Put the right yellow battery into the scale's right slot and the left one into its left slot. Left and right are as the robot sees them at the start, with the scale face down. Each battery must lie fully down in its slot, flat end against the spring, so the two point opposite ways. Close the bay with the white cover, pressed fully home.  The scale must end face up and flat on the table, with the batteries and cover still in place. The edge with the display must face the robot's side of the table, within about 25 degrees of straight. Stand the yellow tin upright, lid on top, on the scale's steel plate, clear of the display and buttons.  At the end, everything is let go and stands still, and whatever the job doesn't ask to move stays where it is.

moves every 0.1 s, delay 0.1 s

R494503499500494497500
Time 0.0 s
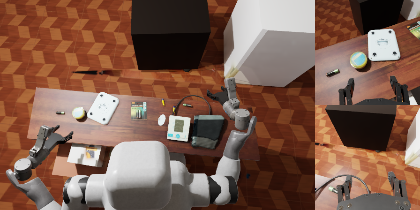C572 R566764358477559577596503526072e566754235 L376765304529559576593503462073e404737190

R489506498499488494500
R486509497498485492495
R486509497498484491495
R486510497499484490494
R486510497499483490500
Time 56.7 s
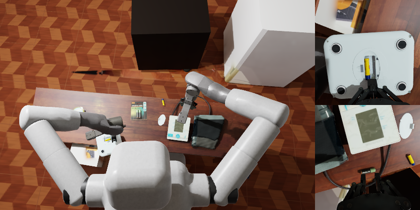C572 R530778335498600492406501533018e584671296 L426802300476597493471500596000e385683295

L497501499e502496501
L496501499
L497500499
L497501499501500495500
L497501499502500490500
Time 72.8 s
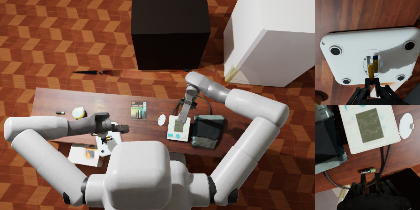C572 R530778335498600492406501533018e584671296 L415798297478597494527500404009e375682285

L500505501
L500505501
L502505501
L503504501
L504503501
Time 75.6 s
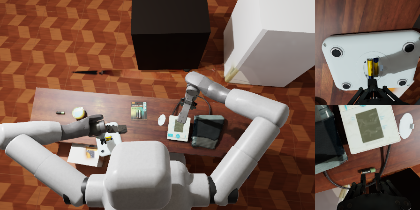C572 R530778335498600492406501533018e584671296 L416800298493600499526501404000e368681275

L496501497502499491500e475512460
L498501496502498490500
L500501496503499487500
L497501498502499490500
L497501497502498490500
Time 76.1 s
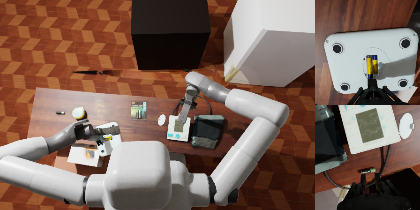C572 R530778335498600492406501533018e584671296 L415801296512599504527501404000e359685255

L497501499503499488500e490514455
L496501498502498490500
L496501500501498495500
L498500501
hold
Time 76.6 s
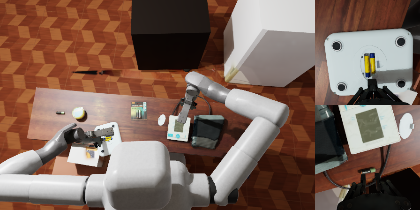C572 R530778335498600492406501533018e584671296 L414801295525597508528501404000e357689242

hold
hold
L500502502
L500503502
L502503501
L503502501
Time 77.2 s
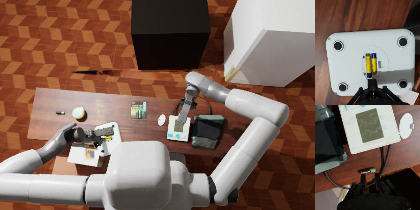C572 R530778335498600492406501533018e584671296 L415801296524597508528501404000e357689243

L502502500
L502502500
L503502500
L503502500
L502502500e500507500
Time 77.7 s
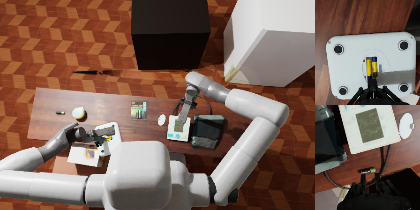C572 R530778335498600492406501533018e584671296 L416802297525597508528501404000e357688245

L503502500e500508500
L502502498
L502502498498499506500
L502502500497500511500
L506501500497502510500
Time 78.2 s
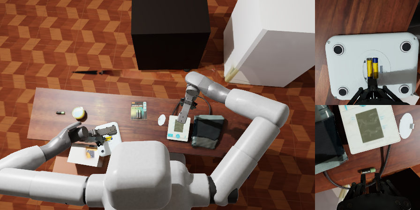C572 R530778335498600492406501533018e584671296 L416803297516598506529501404000e358690251

L506501500497501510500
L505502500497501512500e511509532
L506502500497501512500e514510533
L507502500498501506500
L504502501
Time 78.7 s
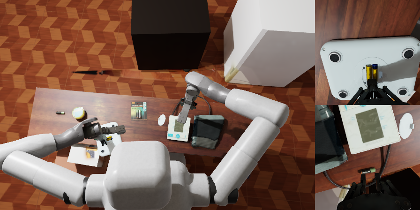C572 R530778335498600492406501533018e584671296 L419803297499600500528501404000e362693264

L501503500
L500503500
L500504500
L500500500
hold
L500500500
hold
L500495500
L500490500
